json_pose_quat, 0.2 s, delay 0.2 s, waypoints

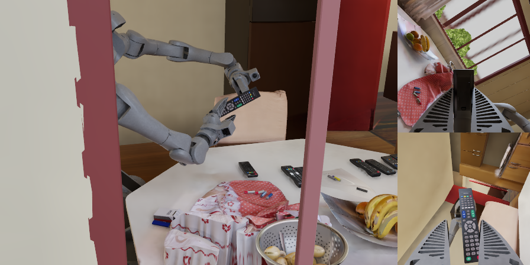R 495 -40 308, 34 90 25, 38 11 -92, 72. L 564 53 338, 17 -98 -8, -47 -16 87, 40. Camera 549 -1768 834, -10 93 -34, 99 10 0
{"right": {"position": [0.495, -0.040, 0.308], "rotation": [0.744, -0.612, 0.013, -0.267], "gripper": 0.072}, "left": {"position": [0.564, 0.053, 0.338], "rotation": [0.637, 0.726, -0.123, 0.228], "gripper": 0.040}}

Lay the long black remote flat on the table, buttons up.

{"right": {"position": [0.499, -0.035, 0.312], "rotation": [0.745, -0.610, 0.014, -0.270], "gripper": 0.074}, "left": {"position": [0.571, 0.055, 0.351], "rotation": [0.656, 0.713, -0.086, 0.233], "gripper": 0.000}}
